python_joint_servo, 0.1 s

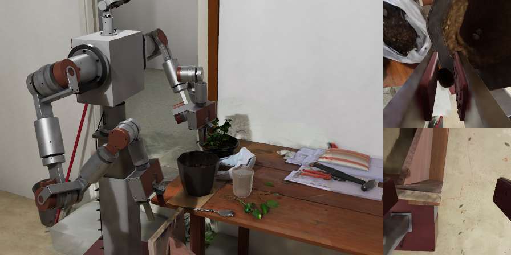R joints 113 -70 -82 -116 25 124 4, 382 -414 162, 26 3 -96, 0 -100 -3, 84. L joints -119 -104 152 -110 -24 134 -62, 370 112 220, 4 3 -100, -29 -96 -4, 12. Camera 944 -1614 940, -32 88 -34, 94 34 0
right.servo_j([1.969, -1.223, -1.432, -2.024, 0.431, 2.171, 0.062])
right.gripper.move(0.084)
left.servo_j([-2.078, -1.809, 2.661, -1.923, -0.418, 2.338, -1.079])
left.gripper.move(0.012)

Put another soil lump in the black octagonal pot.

left.servo_j([-2.128, -1.831, 2.674, -1.914, -0.533, 2.329, -1.036])
left.gripper.move(0.000)
